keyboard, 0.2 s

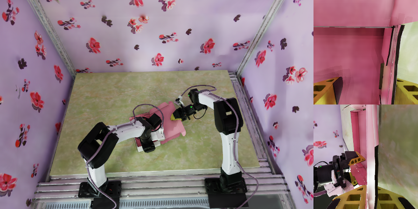R 95 909 500, -87 40 -30, 38 91 14, 2. L -40 968 374, 9 100 4, 31 0 -95, 54. Camera 986, 1 84 55, 100 -1 0

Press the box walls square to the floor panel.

R> x2 L> x1
